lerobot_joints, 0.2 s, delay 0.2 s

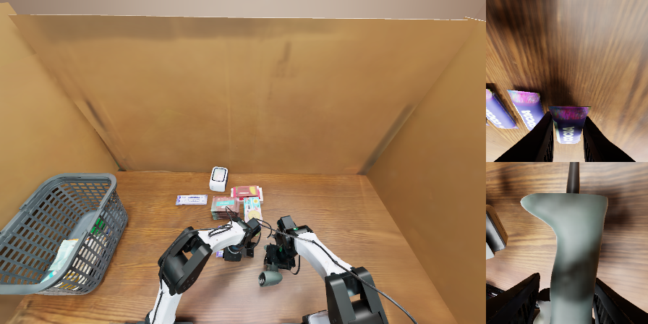R joints 13 87 48 -53 -22 18, 217 -135 70, -8 36 -93, -12 -93 -35, 49. L joints -44 119 78 -58 -16 43, 271 46 27, 10 30 -95, -99 -3 -11, 25. Camera -45 -14 913, 71 0 -71, 1 -100 1
{"right_j1.pos": 13.5, "right_j2.pos": 86.6, "right_j3.pos": 48.4, "right_j4.pos": -53.1, "right_j5.pos": -22.0, "right_j6.pos": 17.6, "right_grip.pos": 50, "left_j1.pos": -43.5, "left_j2.pos": 119.0, "left_j3.pos": 78.4, "left_j4.pos": -58.3, "left_j5.pos": -16.3, "left_j6.pos": 42.9, "left_grip.pos": 25}

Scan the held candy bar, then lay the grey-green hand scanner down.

{"right_j1.pos": 13.5, "right_j2.pos": 86.6, "right_j3.pos": 48.4, "right_j4.pos": -53.1, "right_j5.pos": -22.0, "right_j6.pos": 17.6, "right_grip.pos": 42, "left_j1.pos": -44.2, "left_j2.pos": 120.8, "left_j3.pos": 78.6, "left_j4.pos": -58.5, "left_j5.pos": -18.5, "left_j6.pos": 42.6, "left_grip.pos": 19}
